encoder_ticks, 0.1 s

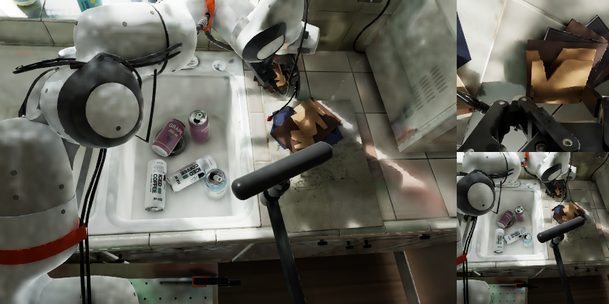R joints 4 50 -53 -83 40 131 8, 632 -465 25, 14 -29 -95, 89 46 -1, 62. Camera 29 -212 740, 42 -11 -90, -1 -99 11
2096,2618,1446,1104,2500,3544,2141,62

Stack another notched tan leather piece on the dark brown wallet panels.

2096,2617,1446,1104,2500,3543,2141,55
